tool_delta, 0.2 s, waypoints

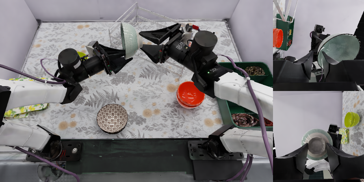R 23 403 425, -73 -1 68, -3 100 -3, 48. L -33 455 405, 85 -6 53, -21 -95 24, 24. Camera 706, 0 87 50, 100 0 0

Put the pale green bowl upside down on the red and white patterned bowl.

R509499499501503500457 L505501501500502499502
